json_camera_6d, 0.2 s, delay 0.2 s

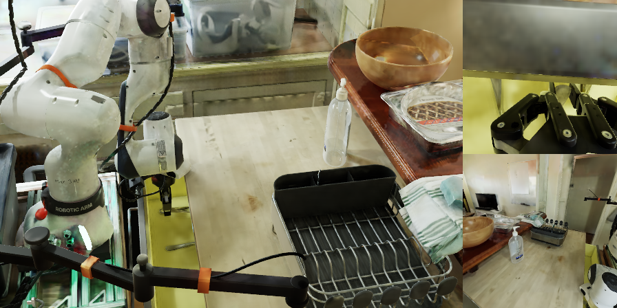R -201 172 1792, 1 81 58, -19 -57 80, 23. Camera 1007, 0 -82 -58
{"arm": {"position": [-0.201, 0.172, 1.792], "rotation": [-0.982, 0.113, -0.149, -0.187, -0.569, 0.800], "gripper": 0.023}}

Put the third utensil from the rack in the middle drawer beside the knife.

{"arm": {"position": [-0.191, 0.169, 1.792], "rotation": [-0.985, 0.121, -0.119, -0.167, -0.570, 0.804], "gripper": 0.000}}
